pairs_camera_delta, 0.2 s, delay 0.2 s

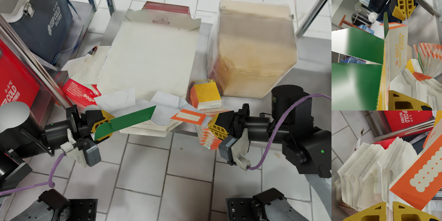R 118 39 587, -87 -4 49, -29 -77 -56, 1. L -120 27 525, 93 -23 30, 5 87 49, 2. Camera 875, 0 -43 -90

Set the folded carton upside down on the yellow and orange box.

R: position x=+0 y=-3 z=+0 rotation rx=+0.7 ry=+0.3 rz=+0.3 grip=-1 | L: grip=-2
